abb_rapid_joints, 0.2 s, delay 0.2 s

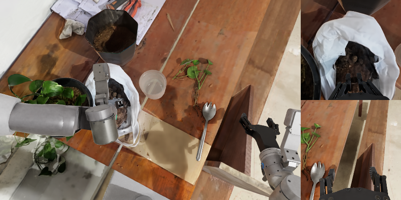R joints -7 19 -2 -124 30 62 -10, 464 -211 127, 78 16 -60, 18 -98 -3, 72. L joints -80 58 108 -126 -133 -19 79, 371 248 72, 44 25 -86, 50 -86 0, 14. Camera 217 48 769, 28 10 -95, 36 -93 0
T_ROB_R: MoveAbsJ [-7.4,19.5,-1.8,-124.3,30.1,62.0,-9.9], vmax, fine, tool0;
T_ROB_R: g_MoveTo 72.4;
T_ROB_L: MoveAbsJ [-80.4,58.0,108.1,-126.1,-133.1,-19.4,79.4], vmax, fine, tool0;
T_ROB_L: g_MoveTo 14.4;

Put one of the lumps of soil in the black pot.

T_ROB_L: MoveAbsJ [-83.9,63.5,106.1,-128.0,-136.1,-11.3,75.3], vmax, fine, tool0;
T_ROB_L: g_MoveTo 7.5;
